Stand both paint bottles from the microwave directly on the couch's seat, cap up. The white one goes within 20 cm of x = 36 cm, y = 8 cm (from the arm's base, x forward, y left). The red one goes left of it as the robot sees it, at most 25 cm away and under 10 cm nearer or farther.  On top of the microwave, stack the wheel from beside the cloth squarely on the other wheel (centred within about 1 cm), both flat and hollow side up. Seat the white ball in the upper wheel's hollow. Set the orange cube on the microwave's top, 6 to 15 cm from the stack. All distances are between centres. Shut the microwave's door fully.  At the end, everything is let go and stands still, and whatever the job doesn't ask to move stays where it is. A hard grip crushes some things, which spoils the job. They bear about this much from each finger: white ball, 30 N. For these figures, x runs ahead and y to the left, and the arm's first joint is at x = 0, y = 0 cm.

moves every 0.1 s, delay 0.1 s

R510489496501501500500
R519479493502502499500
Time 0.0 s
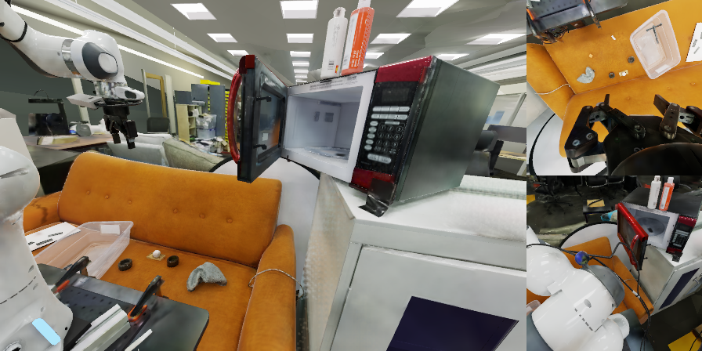C520 R374546422497600509411493545086e389447301

R536459486506509496500
R550443479509514493500
R561429472514524487500
R565423466517531483500
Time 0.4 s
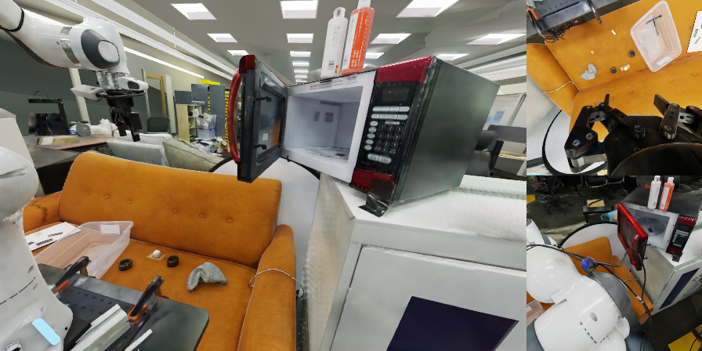C520 R382536422501599515415492552086e388448294

R563424462518536478500
R560427461518539475500
R557431463516540472500
R557433467515541471500
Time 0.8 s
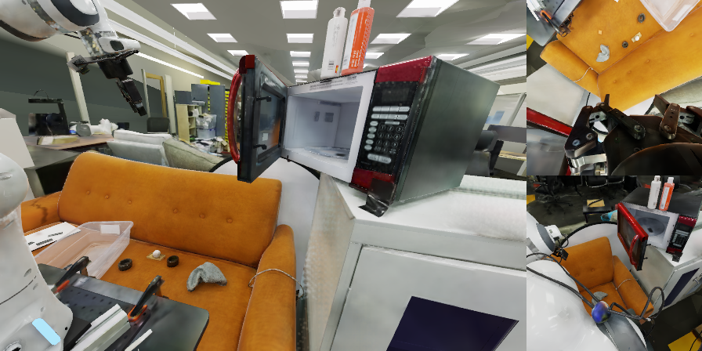C520 R400512414527592528436495577086e380453277

R557432470512542470500
R557429473510543469500
R561426475506542468500
R563425476504542469500
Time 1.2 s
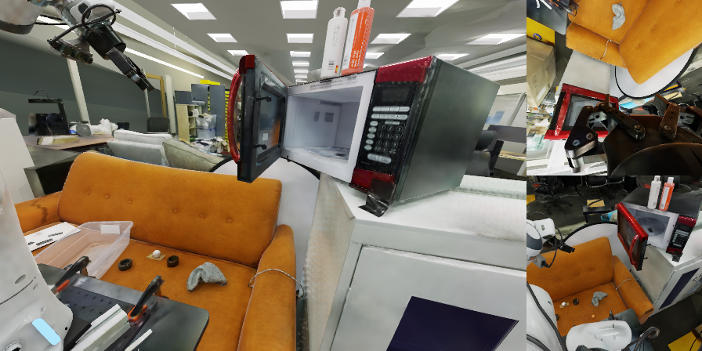C520 R417493405563575520471498596086e366458273

R566434478501536473500
R568444481500531478500
R559462487499521486500
R549476491499513492500
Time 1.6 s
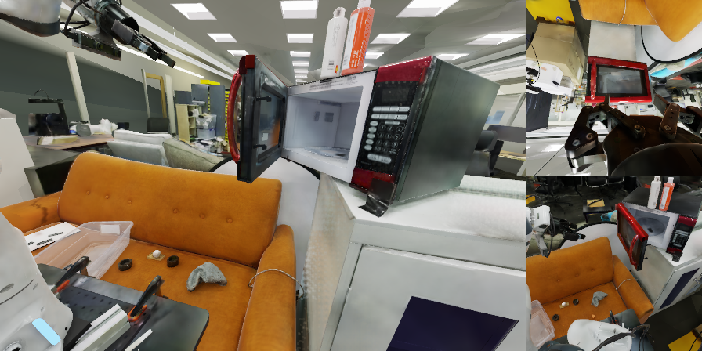C520 R436475398584554496505500600086e358458283

R529486495500507496500
R514490497500504497500
R505491499500502498500
R502492499
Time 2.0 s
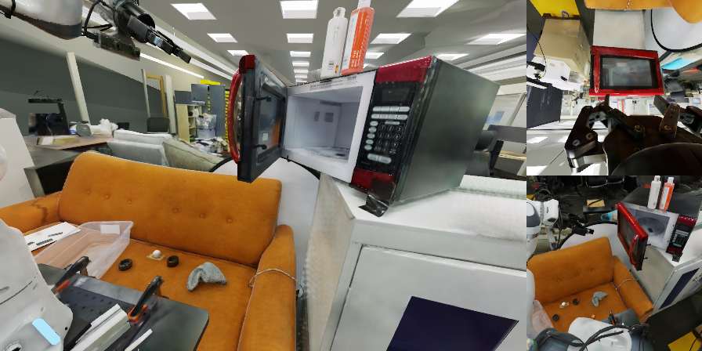C520 R446472396585551489512500599086e359457288

R502492499
R502493499
R502494499
R502497499
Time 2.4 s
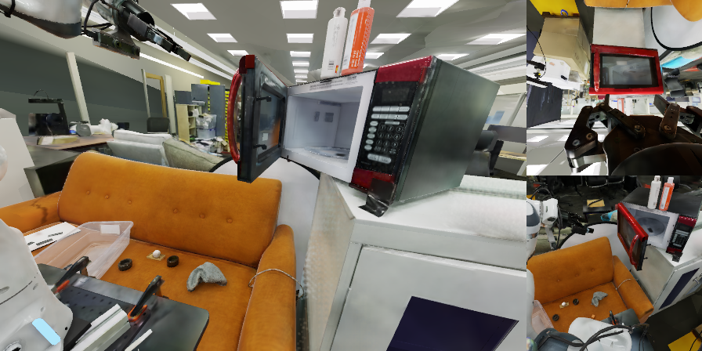C520 R446471396586550489512500599086e359457288

R502499500
hold
hold
hold
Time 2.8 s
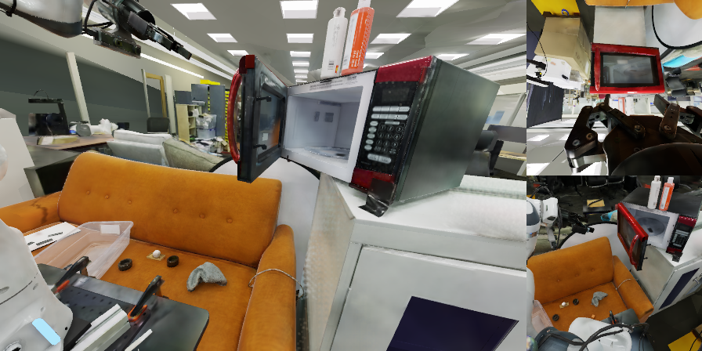C520 R446470396586550488513500599086e359457289

hold
hold
hold
hold
hold
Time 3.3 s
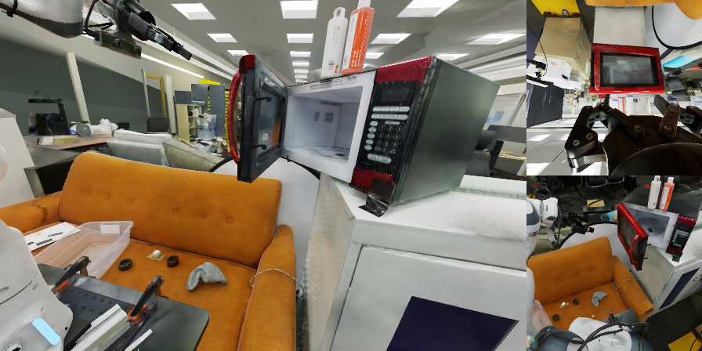C520 R446470396586550488513500599086e359456289

hold
R512506497501499501460
R524513494501497502460
R541523490501495504460
R554531487501492505460
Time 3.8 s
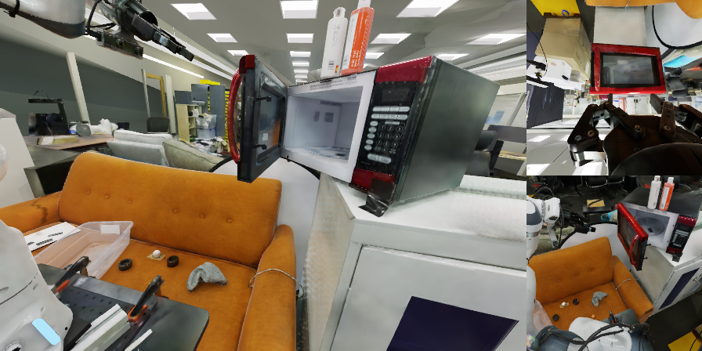C520 R449471395585551488514499599069e359456289

R561535484500490506460
R561537483499489506460
R558536483499489506460
R556535484499488506462
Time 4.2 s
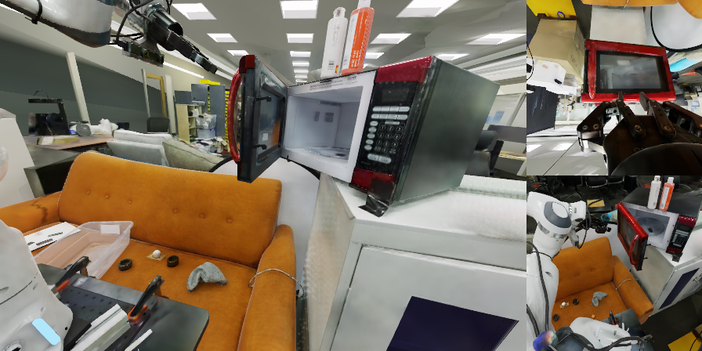C520 R469479391583555493509499600033e363455288

R556532485500488506471
R558530485500489505481
R560525485500490504490
R562521485499491504500
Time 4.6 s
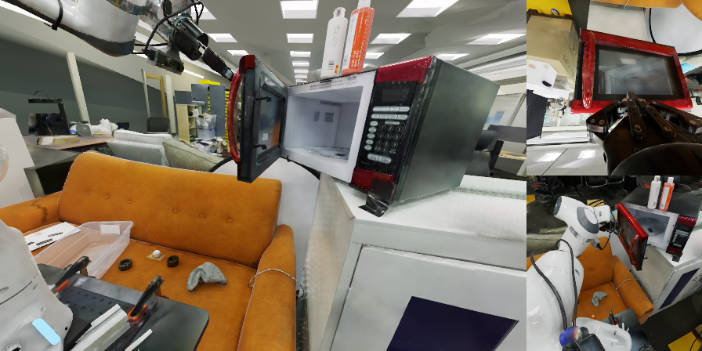C520 R487487385581559499503499600000e367453287

R563516486499489503500
R564511488499487502500
R567506492500485501500
R569503495500485500500
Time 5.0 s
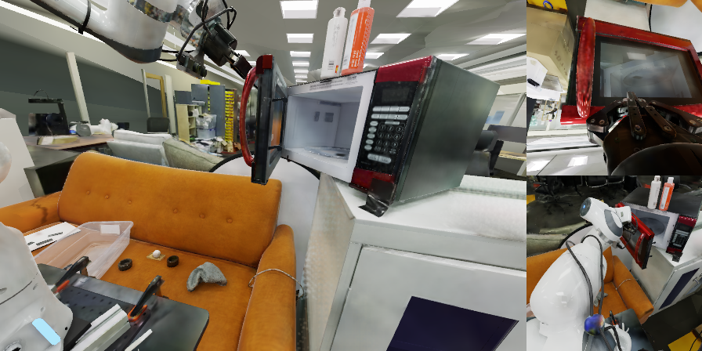C520 R506491380579561505495499600000e375450290

R571503502499485500500
R572503508499485500500
R565503514499486500500
R558504519500487501500
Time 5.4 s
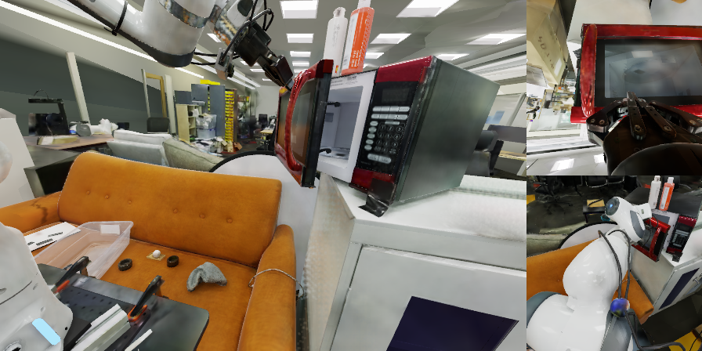C520 R526491377578561514483500599000e386448294

R544503522501489501500
R533502523501490501500
R522501520501492500500
R516500517501493500500
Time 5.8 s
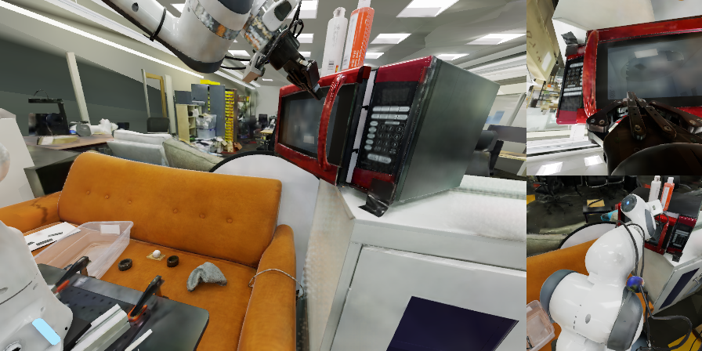C520 R540492379577561519475501597000e397447299

R512500515502494500500
R512500515502494500500
R512500516502494500500
R512500516502495500500
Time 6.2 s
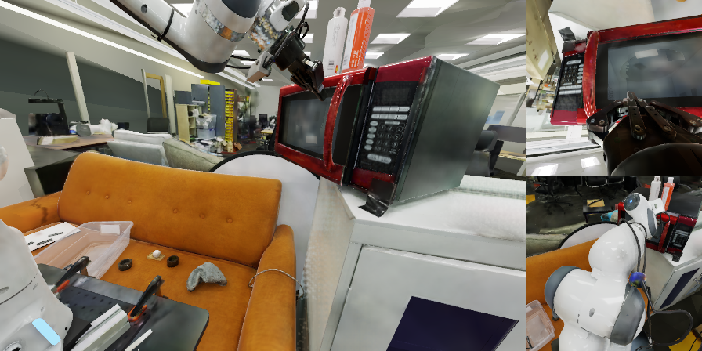C520 R542492380576562520473501596000e399447301

R511500515502496499500
R509501514502496500500
R507502512502496500500
R506501511502496500500
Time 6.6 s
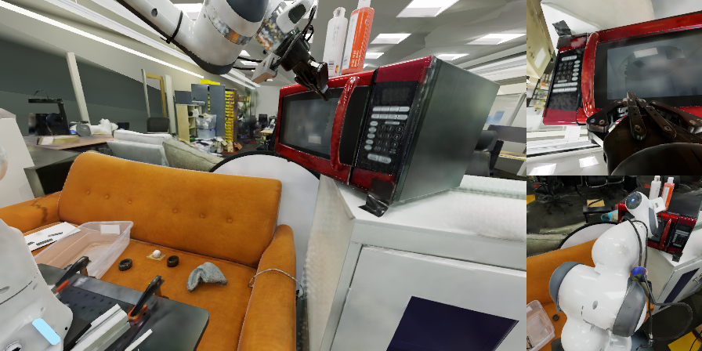C520 R545492382576562521472501596000e402447303

R500500500500500500500
hold
hold
hold
R486498496500500500540
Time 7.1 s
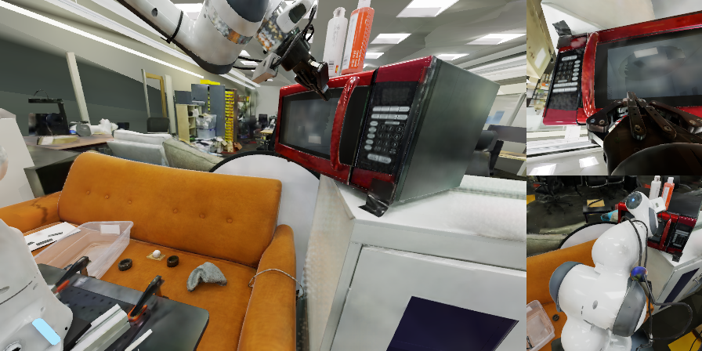C520 R545492382576562521472501596000e402447303

R471495491500500500540
R458488487500500500540
R446484484501500500540
R447477483501499501540
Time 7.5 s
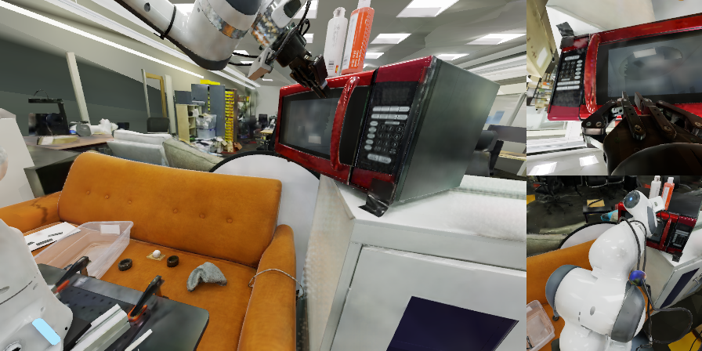C520 R541489381576561520472502596024e398447300

R451472482501499501540
R465458482500495503539
R476447483500491504530
R499440484500484507522
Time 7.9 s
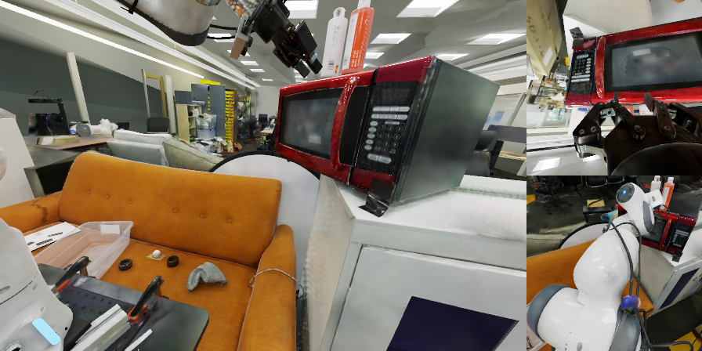C520 R531477376577561520473503596058e390448292

R519437484499479508513
R534440486498475509500
R542443491498472508500
R545451503497473506500
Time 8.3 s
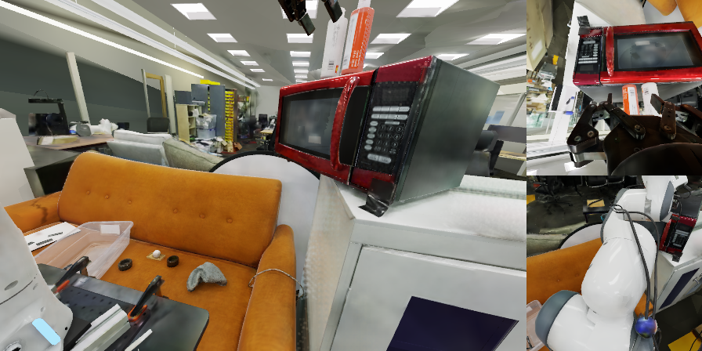C520 R534457367567566532457500590076e393448288

R548456514497475505500
R544469525497482502500
R542478533497488500500
R530488531496493498500
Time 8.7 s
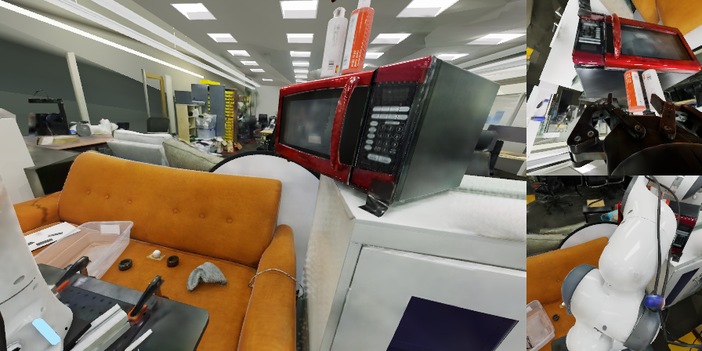C520 R546446365555570545439496579076e406448297

R519494523497495498500
R510495514498496498500
R503495507500496499500
R500495503501497500500
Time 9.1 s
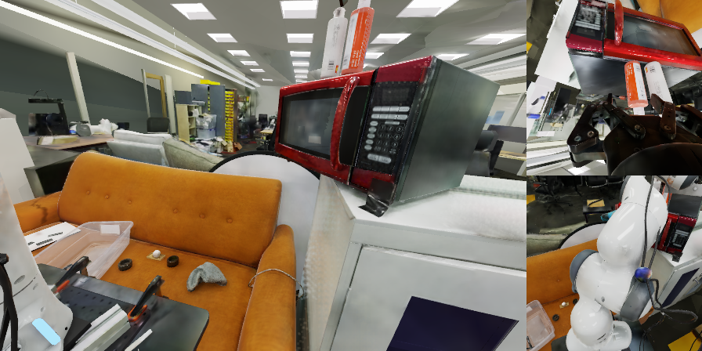C520 R552444371554572544437501578076e413449307

R499497503502497500500
R500499503
R500501504
R500502503
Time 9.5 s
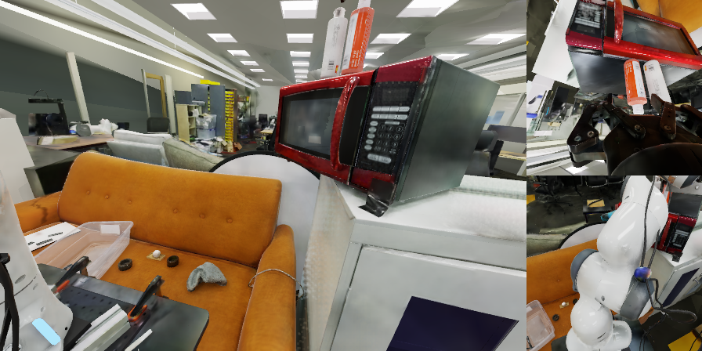C520 R552443371554571546435500576076e414449307

R501502502
hold
hold
hold
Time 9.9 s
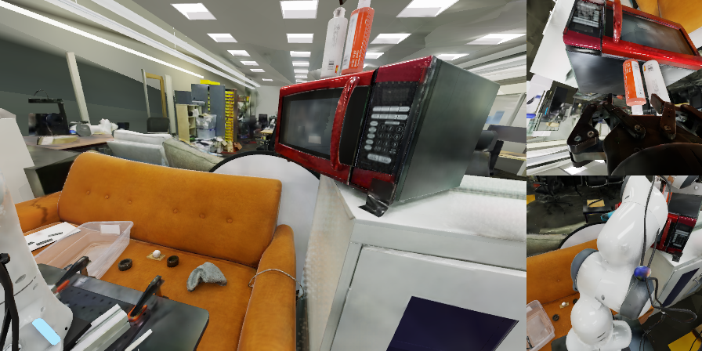C520 R552444372553571546435499576076e414449308

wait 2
R500500501501494498500
R500501502503487497500
R502503502505482496500
R503507501505479495500
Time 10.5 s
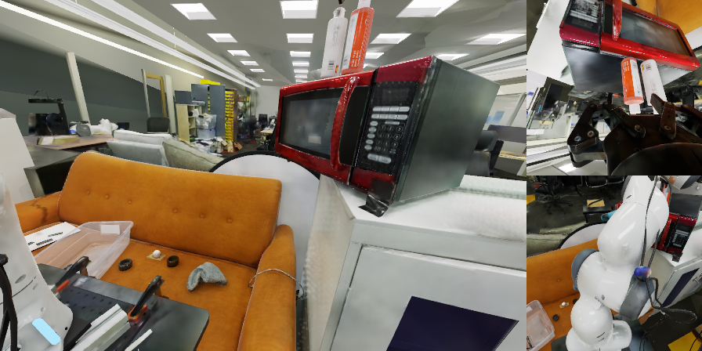C520 R551443373551569552429499570076e414449308

R504510501505477495500
R504512503505477496500
R507512507505477496500
R510511510505477496500
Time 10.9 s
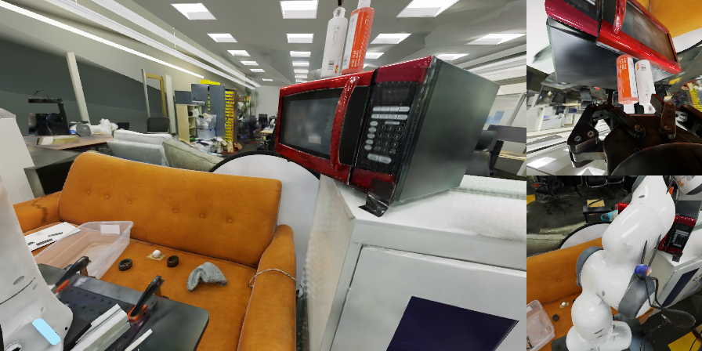C520 R551444375539562568414498551076e417450309

R515512516504479496500
R520515521503482496500
R521516523501488498500
R519515524499493499500
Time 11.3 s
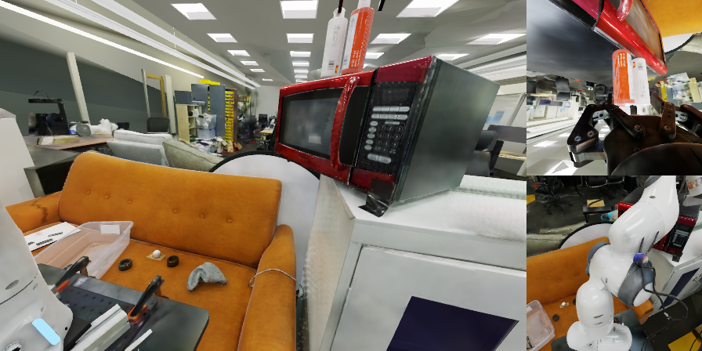C520 R554447379525555580405499530076e425454315

R515512524499496500500
R511507522
R507503513
R505500504
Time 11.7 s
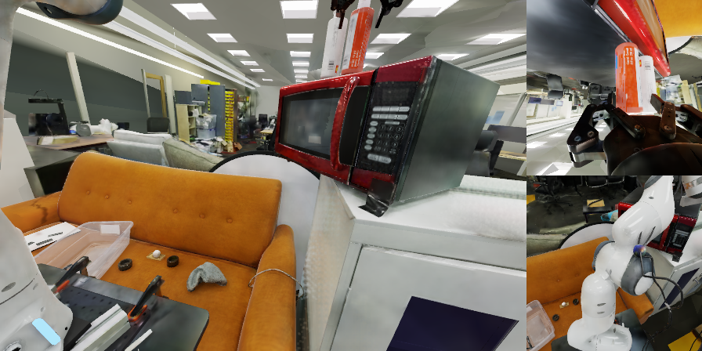C520 R557451388521555581403500525076e432458320

R504499498
R502499495
R502500495500501502460
R501500496500501502460
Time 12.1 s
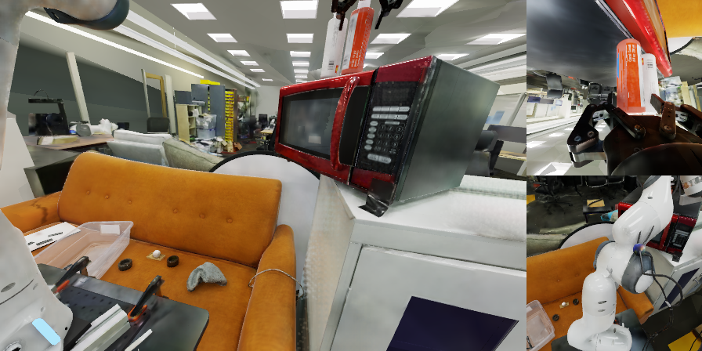C520 R558451389521555581403501525075e434459321

R501501497500501502460
R501502498500501502460
R500501499500501502460
R500501500499501501460
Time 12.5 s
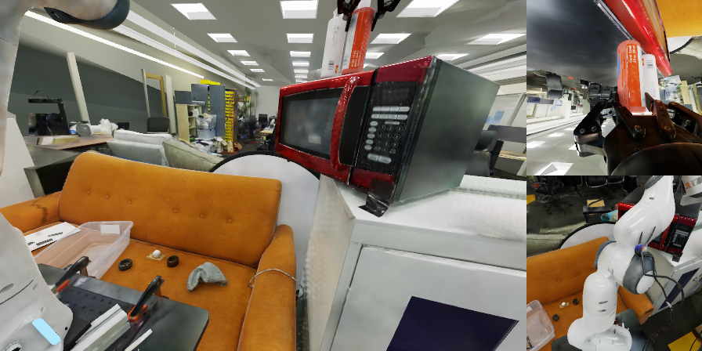C520 R558451388521555581403500525051e434459320

R500501500499501501460
R499501500499501501460
hold
hold
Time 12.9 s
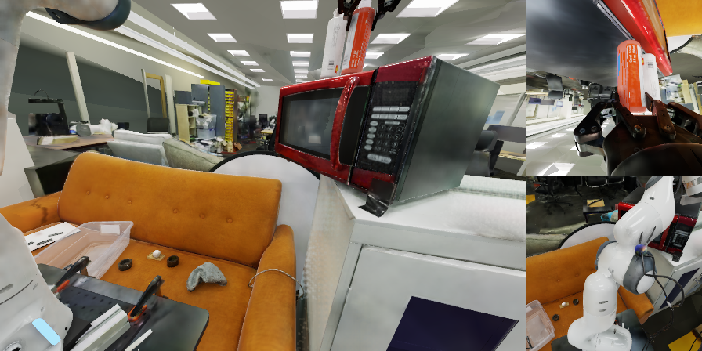C520 R559451388521555581403499526051e434459320

hold
hold
hold
hold
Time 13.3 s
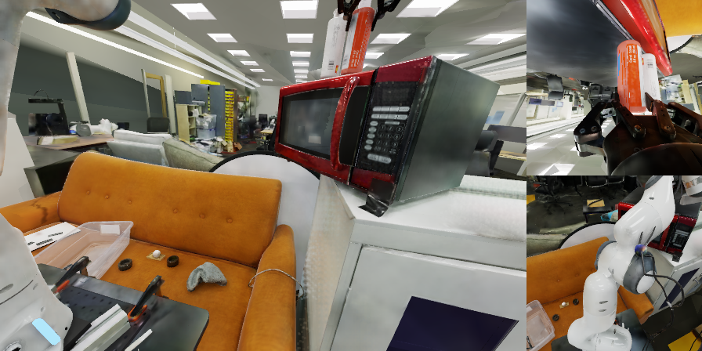C520 R559451388521555581403499526051e434459320

hold
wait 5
R498492493
R496482487
R489479473
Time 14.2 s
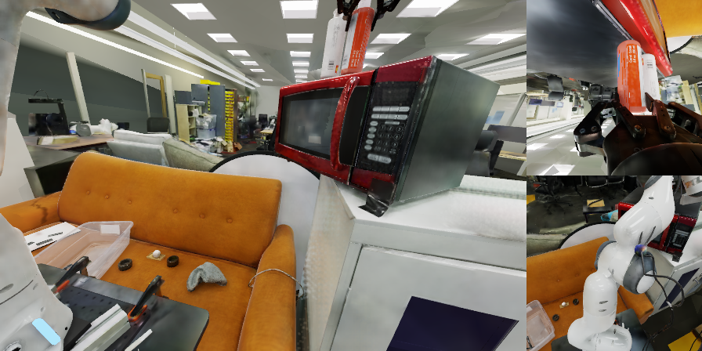C520 R558451388521556580403499526051e434459320

R483476460
R466476465502501498490
R450477475504501498490
R428481502505502498490
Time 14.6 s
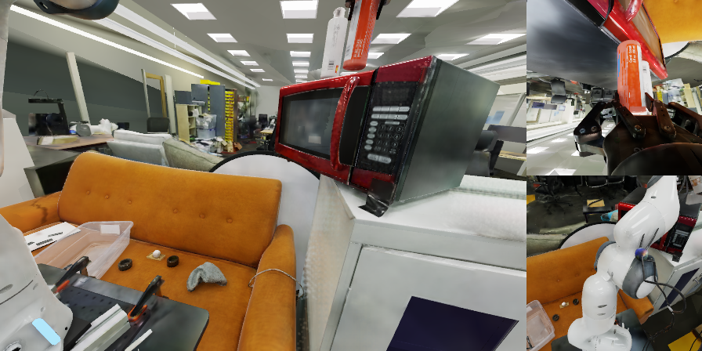C520 R555448378523560577404500528051e430456315

R412485525507503499490
R403491547508502499490
R398496558509501499490
R402502562508501499490
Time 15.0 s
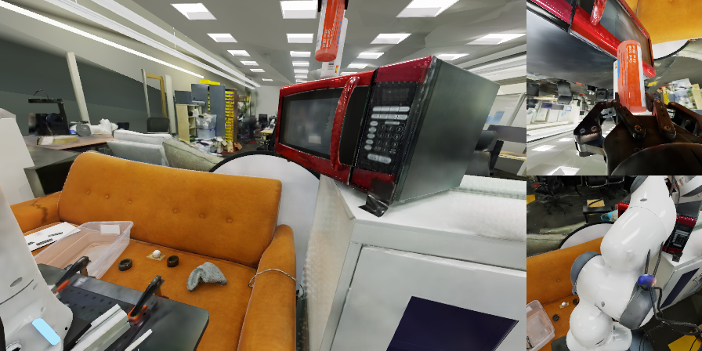C520 R535444384528560575406501534051e410448302

R409506560507502499490
R418509560506503499490
R425510559505503498490
R432511561505503498490
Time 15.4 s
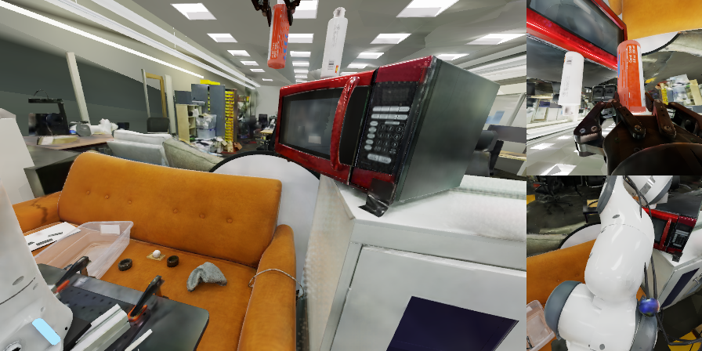C520 R507447405528558577406499535051e397448291

R437512562504504498490
R442514564504503499490
R445515566504503499490
R451517568504502499490
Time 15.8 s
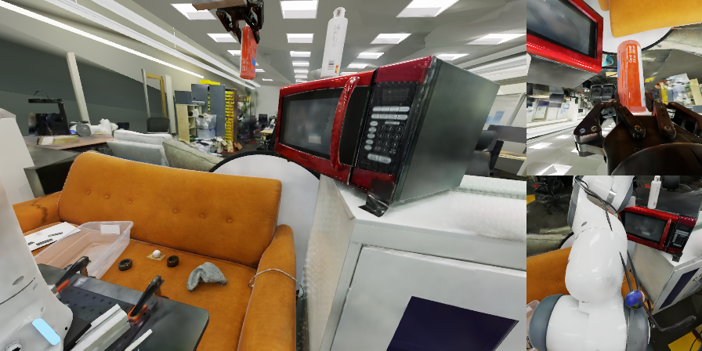C520 R486453427529557577407499536051e392448291

R456519571504501499490
R461524575505500499490
R465527577505499499490
R470533579505497499490
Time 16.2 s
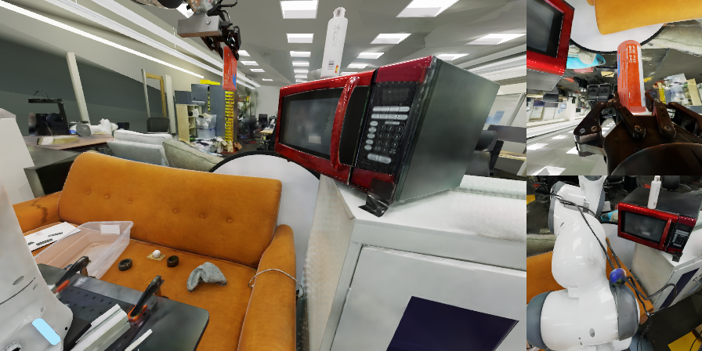C520 R468461448528556578406500534051e392447299

R474536579504495500490
R478539579504493500490
R482540581504492500490
R486543580505490500490
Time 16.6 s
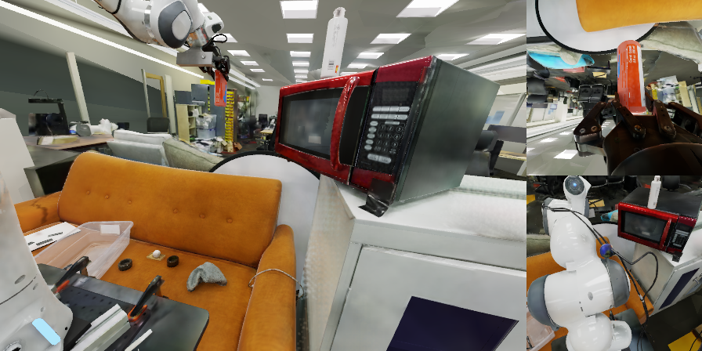C520 R455477469522556579404499528051e397448312

R488547580505488500490
R490553576506485500490
R492557573506483500490
R493563566506481500490
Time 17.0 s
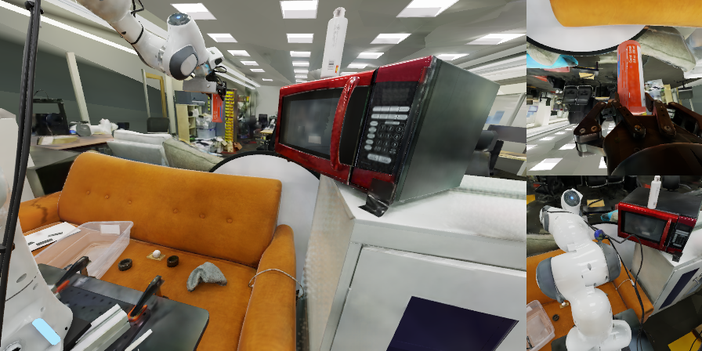C520 R446497490510557582401498514051e404452329

R496566560506480500490
R497570549507478500490
R498572541507476501490
R495574527507474502490
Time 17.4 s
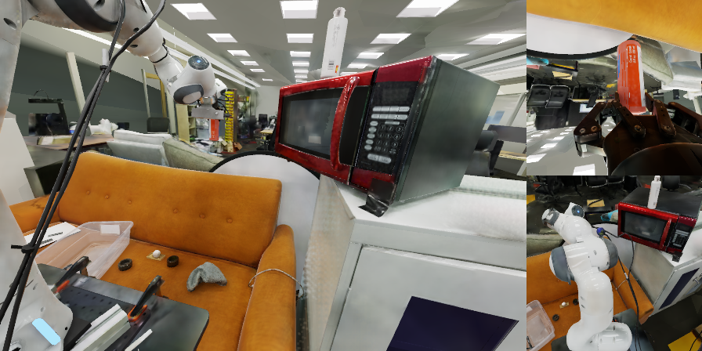C520 R437522503490557581401498489051e415462344

R492575517507473503490
R486573503507472503490
R482571493507471504490
R476566480507471504490
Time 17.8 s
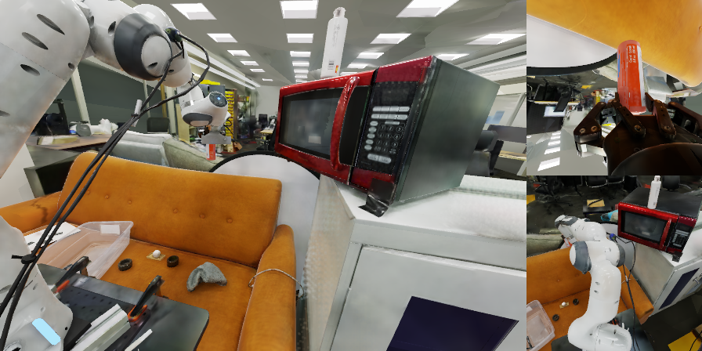C520 R430550505466557575408498460051e431474352

R473562470507472504490
R470558460506473503490
R467557451505473502490
R465554444505474502490
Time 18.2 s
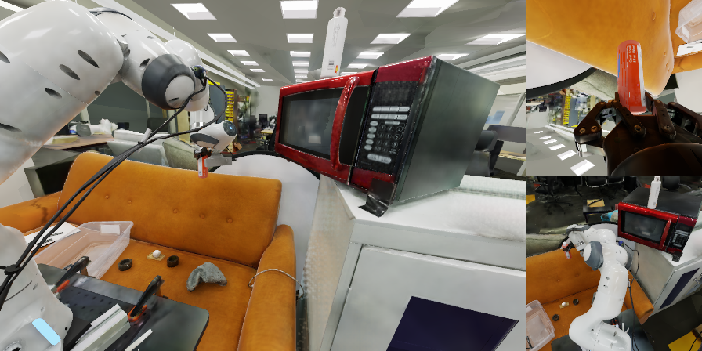C520 R420573494443554562425496434051e442485353

R464552440504474502490
R463550437504475502490
R464548436504476502490
R464548434504477502490
